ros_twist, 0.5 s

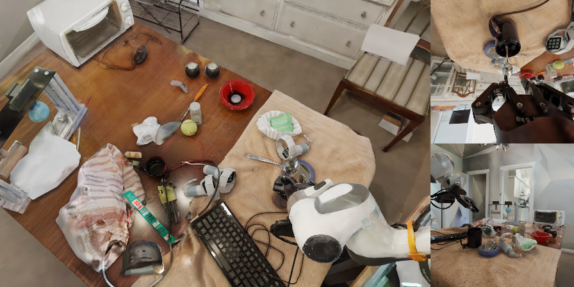R 453 157 206, 47 -52 -71, 76 65 2, 41. Camera 359 546 1046, 35 -30 -89, -65 -76 0

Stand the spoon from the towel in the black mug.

twist: {linear: {x: 0.000, y: 0.001, z: 0.001}, angular: {x: 0.01, y: 0.00, z: 0.00}}
gripper: {position: 0.040}
